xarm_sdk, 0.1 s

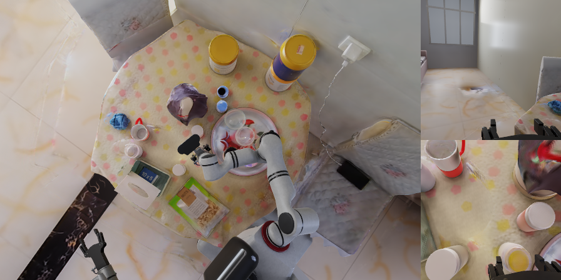R 393 -219 113, 24 -5 -97, -18 -98 0, 56. L 515 320 213, 92 -28 -28, -28 -96 5, 63. Camera 305 -203 1534, 6 -6 -100, -78 -63 -1
right.set_servo_cartesian([393.5, -219.2, 112.6, 179.8, -14.3, -10.1])
right.set_gripper_position(760)
left.set_servo_cartesian([515.1, 319.7, 213.3, 169.7, -73.3, -6.2])
left.set_gripper_position(850)

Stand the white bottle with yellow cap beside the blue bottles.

right.set_servo_cartesian([394.8, -220.8, 104.7, 179.7, -14.1, -10.2])
right.set_gripper_position(747)
